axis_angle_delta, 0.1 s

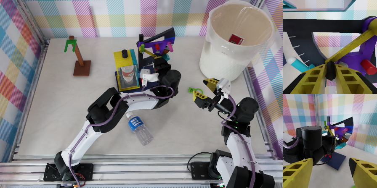R 269 -232 242, 70 72 4, 72 -70 0, 62. L 456 -73 181, 96 29 -3, 2 2 100, 14. Camera -166 -6 948, 50 1 -87, -1 -100 -1

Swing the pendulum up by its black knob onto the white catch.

right position: 0.0 0.0 0.0; rotation: 0.23 -0.08 -0.97 0.1; gripper: 6.3
left position: -0.3 -0.7 1.0; rotation: 0.08 -0.20 -0.98 5.4; gripper: 0.0
